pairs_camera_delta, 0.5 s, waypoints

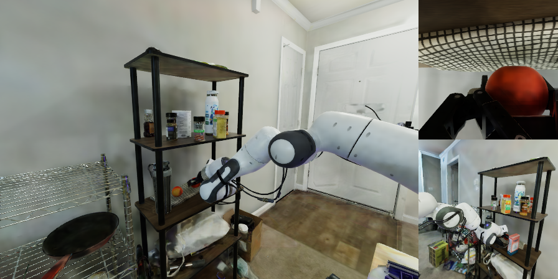R -96 265 1018, -52 46 72, -77 10 -63, 57. Camera 149, 1 -98 -17

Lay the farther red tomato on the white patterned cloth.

position x=-27 y=+18 z=+14 rotation rx=+0.9 ry=-1.0 rz=+0.4 grip=-1
